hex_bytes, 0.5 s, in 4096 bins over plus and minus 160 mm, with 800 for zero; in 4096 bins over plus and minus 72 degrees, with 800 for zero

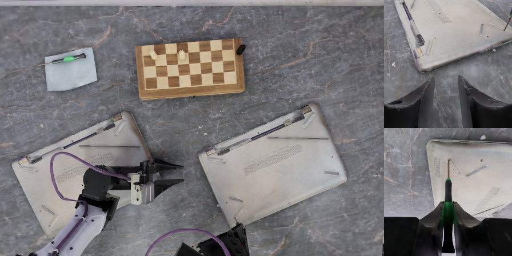R 115 645 -273, 21 97 10, -45 0 89, 12. L -32 682 -141, 100 6 0, 0 0 -100, 29. Camera 739, 0 100 -3, 100 0 0

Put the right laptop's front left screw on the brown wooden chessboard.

7E977479972F800441FFF800800800800800800A95
